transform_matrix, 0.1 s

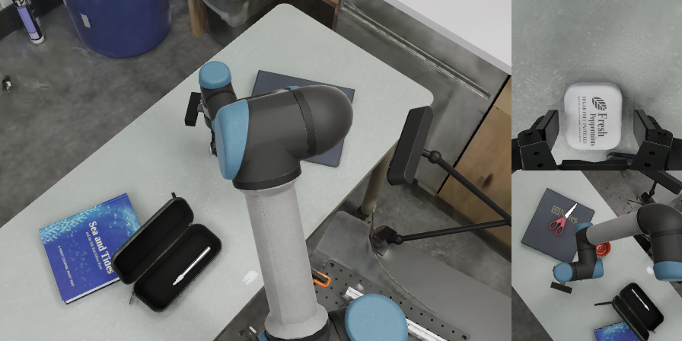R 571 -329 27, 0 0 -100, 40 -92 0, 62. Camera 51 342 1304, 26 -43 -86, -85 -52 0
matrix: 0.916 0.401 -0.001 0.571 0.401 -0.916 -0.003 -0.329 -0.002 0.002 -1.000 0.027; gripper: 0.062

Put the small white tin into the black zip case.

matrix: 0.916 0.402 -0.004 0.570 0.402 -0.916 0.000 -0.328 -0.004 -0.001 -1.000 0.023
